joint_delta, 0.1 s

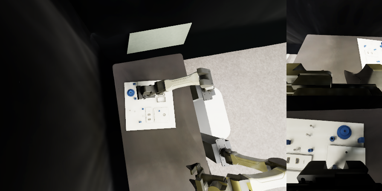R joints -4 119 92 -38 0 0, 457 -282 42, 42 -3 -91, -6 -100 0, 13. L joints -1 71 72 -42 0 -1, 332 244 223, 74 -2 -67, -1 -100 2, 73. Camera 520 -124 1058, -2 -16 -99, -98 20 -1

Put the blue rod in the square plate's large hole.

R501487516485498502487
